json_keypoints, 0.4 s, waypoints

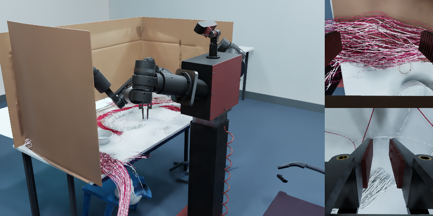R 498 -157 33, 1 0 -100, -77 -64 -1, 20. L 372 477 193, -1 3 -100, 100 2 -1, 86. Camera -817 1438 848, 56 -76 -34, -81 -59 0
{"right": {"points": [496.5, -157.0, 153.1, 513.3, -144.0, 33.3, 482.3, -170.0, 33.0]}, "left": {"points": [372.9, 473.4, 312.6, 424.5, 477.9, 192.2, 319.0, 475.6, 193.1]}}

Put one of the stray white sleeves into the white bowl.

{"right": {"points": [495.6, -159.0, 149.8, 509.1, -148.6, 30.0, 484.5, -169.2, 29.7]}, "left": {"points": [372.9, 473.6, 312.7, 424.6, 478.0, 192.3, 319.0, 475.7, 193.1]}}
